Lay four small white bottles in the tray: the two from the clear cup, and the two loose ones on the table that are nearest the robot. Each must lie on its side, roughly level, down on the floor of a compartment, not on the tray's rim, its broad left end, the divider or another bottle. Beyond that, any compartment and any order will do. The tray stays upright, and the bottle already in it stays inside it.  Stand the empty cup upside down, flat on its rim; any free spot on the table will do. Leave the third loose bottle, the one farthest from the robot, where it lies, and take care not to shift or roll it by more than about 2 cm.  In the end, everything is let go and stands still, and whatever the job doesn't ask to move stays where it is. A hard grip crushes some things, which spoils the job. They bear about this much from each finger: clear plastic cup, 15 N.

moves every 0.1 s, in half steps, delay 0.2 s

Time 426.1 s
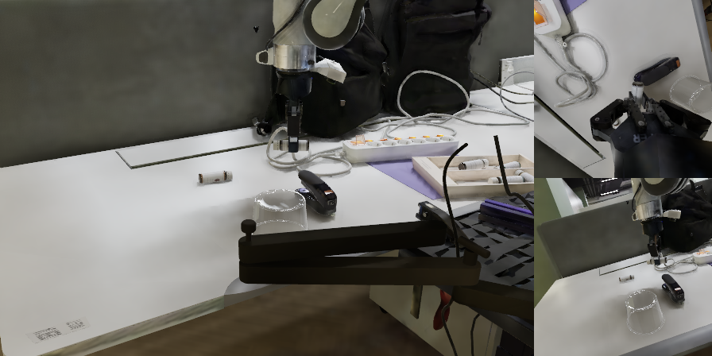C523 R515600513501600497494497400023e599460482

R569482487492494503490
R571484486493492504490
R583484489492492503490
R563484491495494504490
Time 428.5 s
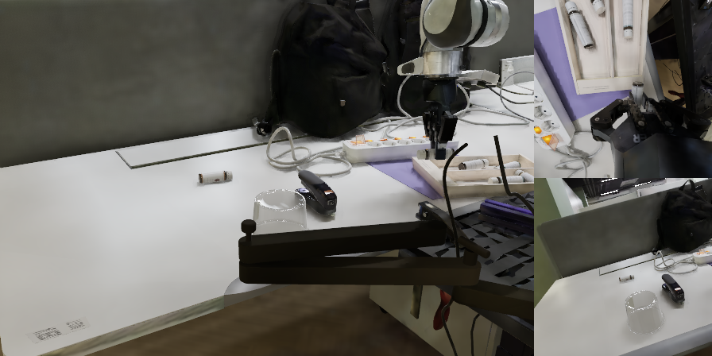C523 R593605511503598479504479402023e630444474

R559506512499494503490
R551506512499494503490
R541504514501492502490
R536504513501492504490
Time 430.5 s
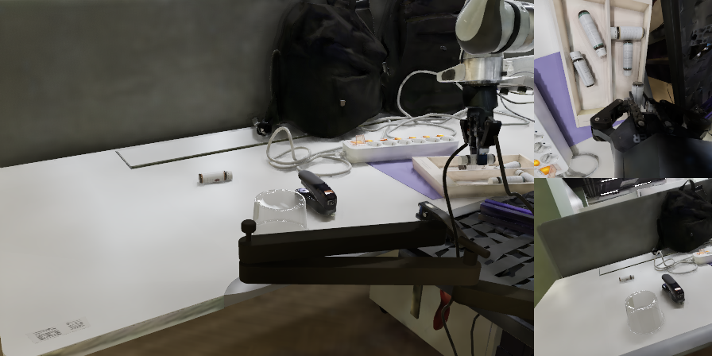C523 R616608512504597476509475403023e637444475

R494502508
R498500505
hold
hold
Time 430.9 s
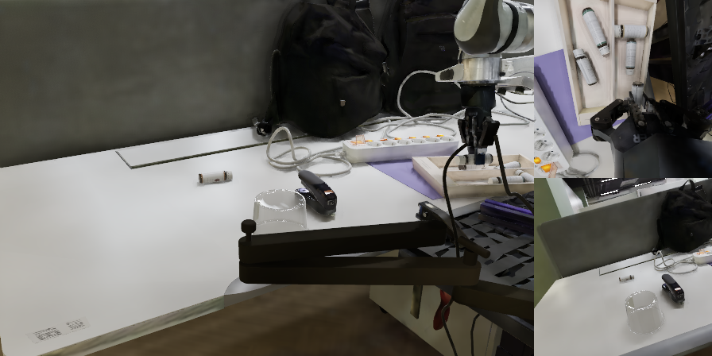C523 R615609513503597476510476404023e637444476

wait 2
R499518498
R499534498498502501490
R497546499
R496540499
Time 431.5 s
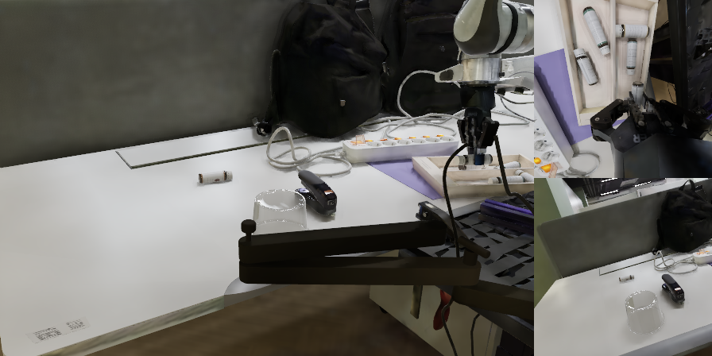C523 R615610513503597476511476404023e637446478

R494538500
R492534503
R492530503
R492528503
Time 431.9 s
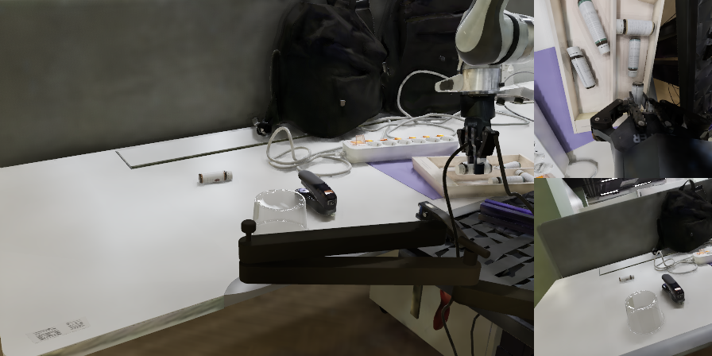C523 R615615512502597475511475404023e637449484

R492524503
R493524504502506499490
R495522504502506499490
R495518504
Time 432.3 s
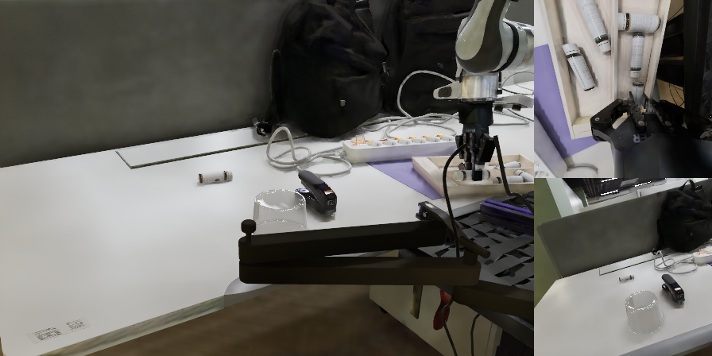C523 R615619513502597475511474404023e637451487

R496512501
R494508502
R496504501
R496502501
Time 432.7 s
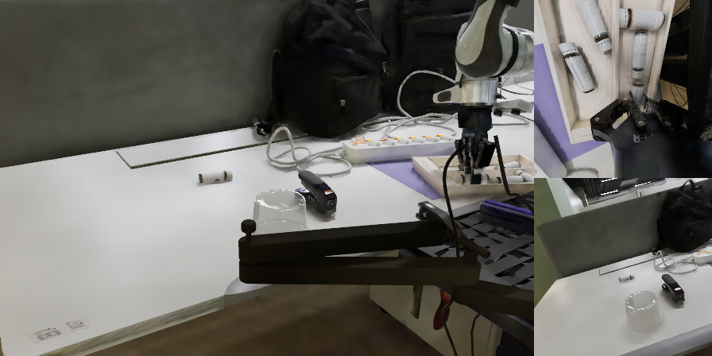C523 R615621513502597474510474404023e637453489

R496502501
R496500501
hold
hold
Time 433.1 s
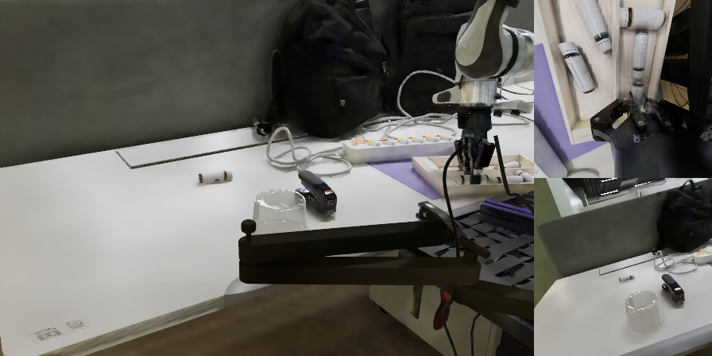C523 R615621513502597475510475404023e637453490

hold
R499500498500500500514
R499500498500500500512
R499500498500500500512
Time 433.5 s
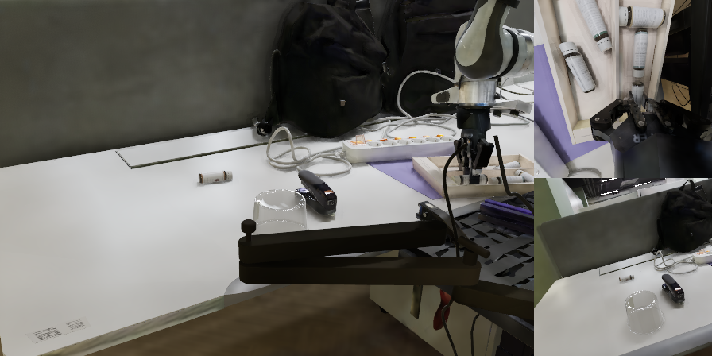C523 R614621513502597475509475404023e637453490

R499500498500500500505
hold
hold
hold
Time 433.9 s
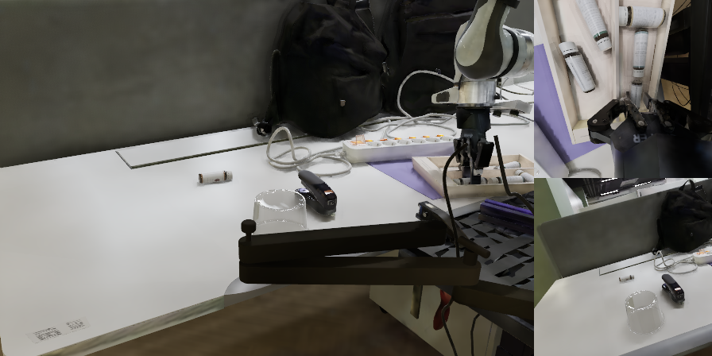C523 R614621513502597475509475404035e637452488

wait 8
R500474506
R500448513
R500406523
R501370529
R507342533
R511330532
R510326530499496496527
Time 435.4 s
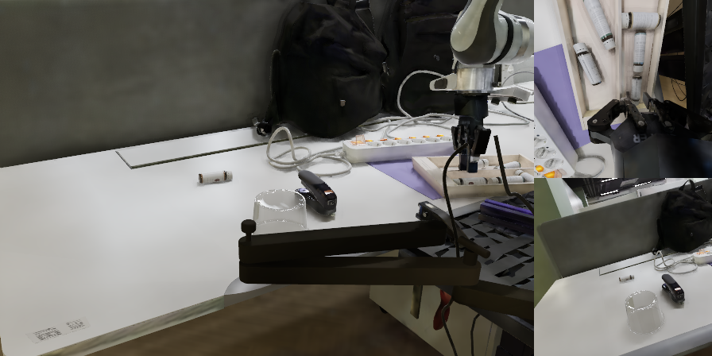C523 R612609518500597476507476403035e637447479

R505328528499494498527
R503374516499494498525
R499418504498496501515
R499460492497496503506
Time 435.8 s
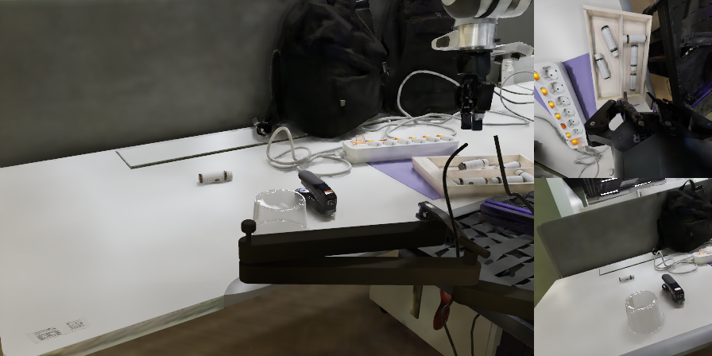C523 R614587524503597477507477403056e633438462

R496482489493496504500
R496490489493496504500
R496490489493498504500
R494490494495498504500
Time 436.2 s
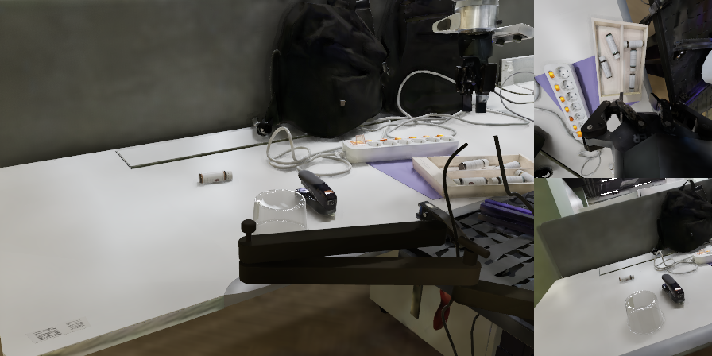C523 R614583524504597477508477403063e630437455

R496490499
R497490503
R497492503
R499496503
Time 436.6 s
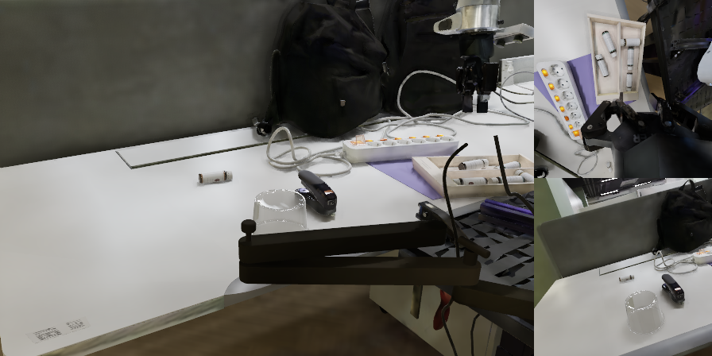C523 R614583522502597475509475404063e630437455

hold
hold
hold
hold
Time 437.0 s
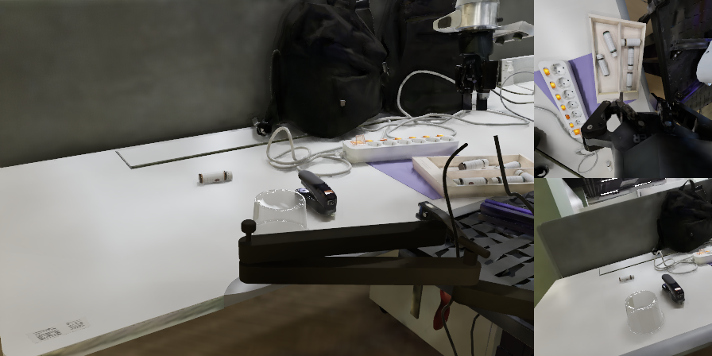C523 R613582523502597475509475404063e630437454

hold
hold
hold
hold
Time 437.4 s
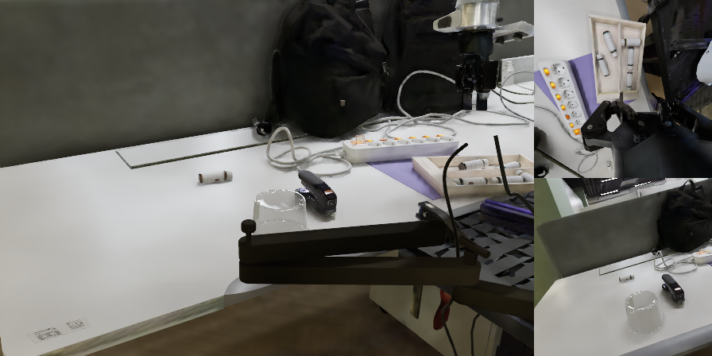C523 R613582523502597475509475404063e630437454

hold
hold
hold
hold
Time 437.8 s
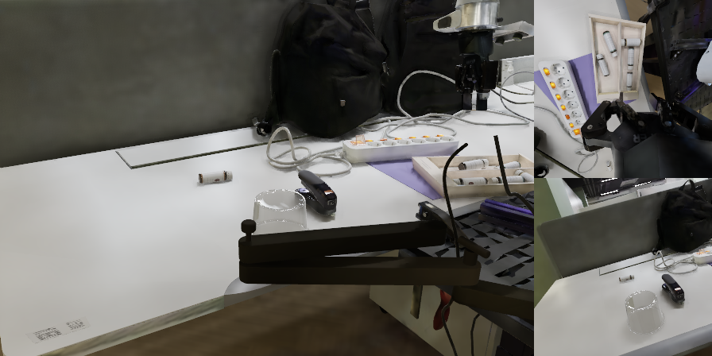C523 R613582523502597475509475404063e630437454

hold
hold
hold
hold
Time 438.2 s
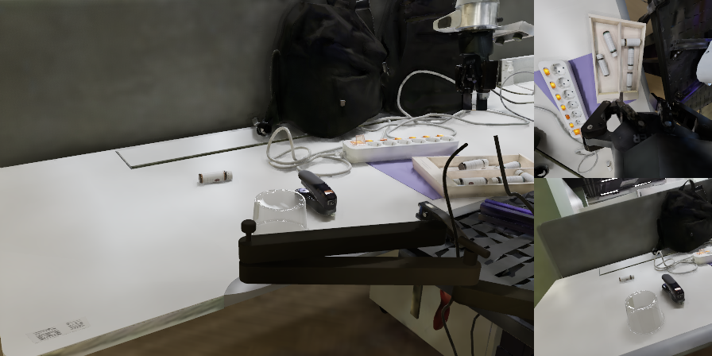C523 R613582523502597475509475404063e630437454

done
